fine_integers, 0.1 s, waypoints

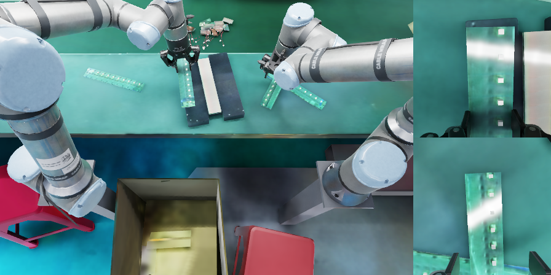R 398 -272 52, 1 0 -100, 49 87 1, 77. L 412 81 108, -3 -6 -100, 14 -99 5, 47. Camera -240 -29 909, 42 2 -91, 1 -100 -2
39762,-27222,5218,7975,30304,95,7710,41208,8068,10800,30803,2162,-565,4743

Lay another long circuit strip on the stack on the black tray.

39974,-28261,4422,7405,30468,67,7743,41038,6781,10879,30716,3008,-652,785
